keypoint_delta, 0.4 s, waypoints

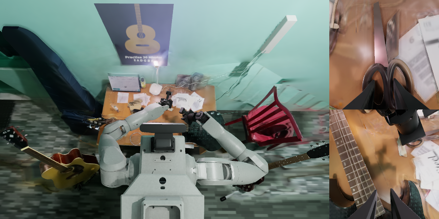R 165 1284 432, -51 82 27, 47 0 88, 21. L 50 1430 626, 14 85 51, 96 0 -27, 29. Camera 1445, 2 93 36, 100 -2 0

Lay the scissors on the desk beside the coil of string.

R497501498497499497501499505 L501499505506497499497498502
